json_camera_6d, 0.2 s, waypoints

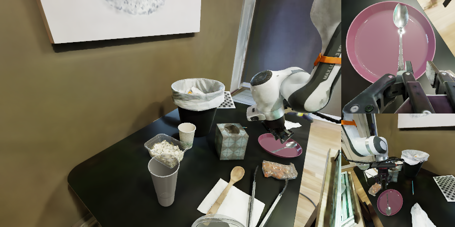R 487 114 737, 52 68 51, 34 38 -86, 26. Camera 553, -3 -89 -46
{"arm": {"position": [0.487, 0.114, 0.737], "rotation": [0.783, -0.622, 0.030, 0.335, 0.381, -0.862], "gripper": 0.026}}

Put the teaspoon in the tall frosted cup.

{"arm": {"position": [0.479, 0.104, 0.746], "rotation": [0.800, -0.600, 0.013, 0.334, 0.428, -0.840], "gripper": 0.026}}
